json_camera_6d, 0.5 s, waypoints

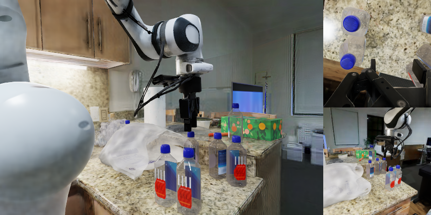R 97 65 588, 3 100 7, 44 -8 89, 61. Camera 209, -2 -100 -5
{"arm": {"position": [0.097, 0.065, 0.588], "rotation": [-0.897, -0.004, 0.442, 0.440, -0.079, 0.894], "gripper": 0.061}}

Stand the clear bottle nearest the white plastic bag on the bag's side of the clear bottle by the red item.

{"arm": {"position": [0.125, 0.071, 0.757], "rotation": [-0.687, -0.025, 0.726, 0.726, -0.049, 0.686], "gripper": 0.062}}
